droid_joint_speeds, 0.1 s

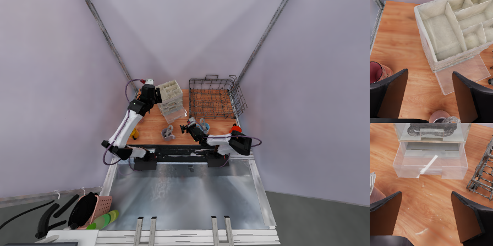R joints 62 75 21 47 32 4, 245 -32 147, 86 49 -12, 50 -87 -1, 75. L joints -29 79 94 -45 -29 -16, 359 190 354, 89 6 -45, 7 -100 1, 68. Camera -164 3 936, 47 -4 -88, -4 -100 2

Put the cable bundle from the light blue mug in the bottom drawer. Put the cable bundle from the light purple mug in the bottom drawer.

[-0.02, -0.70, 0.35, -1.34, 0.13, 0.12, 0.12, -0.16, -0.88, -1.22, 0.47, 0.63, 0.40, 0.11]
